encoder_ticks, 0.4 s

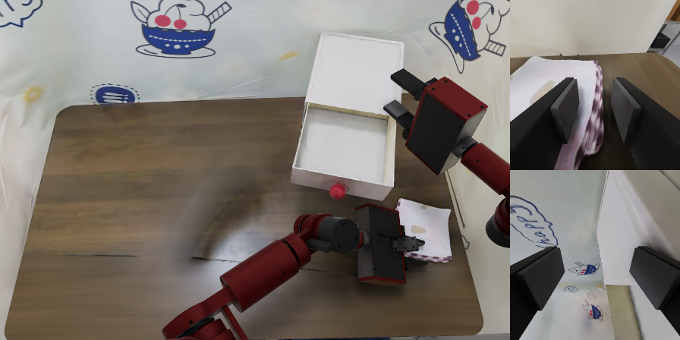R joints 127 -126 -71 -46 43 20 4, 573 18 270, 83 53 -18, -15 -10 -98, 66. L joints -102 -104 142 -60 -59 40 71, 336 -64 32, -3 -87 -48, -100 3 0, 32. Camera 152 247 831, 42 4 -91, 3 -100 -3
3496,620,1243,1526,2536,2278,2089,66,884,860,3667,1364,1379,2504,2858,32

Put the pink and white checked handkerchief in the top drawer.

3495,620,1245,1527,2533,2279,2090,67,882,852,3659,1382,1367,2502,2881,31
